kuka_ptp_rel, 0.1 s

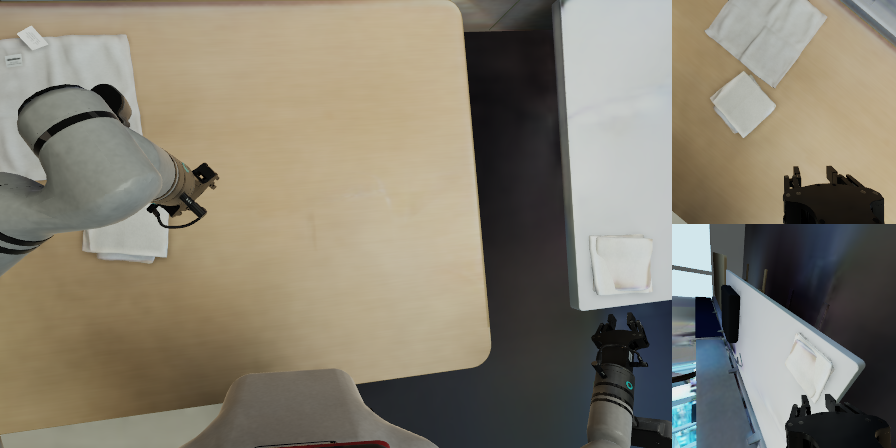R joints -28 123 -25 -97 -123 -53 235, 118 -669 181, 56 -63 -53, -29 46 -84, 29. L joints -74 -79 117 74 97 104 -280, 360 151 258, 0 1 -100, 71 -70 -1, 44. Camera 305 8 855, 2 -13 -99, 0 -99 13

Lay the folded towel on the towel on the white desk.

END
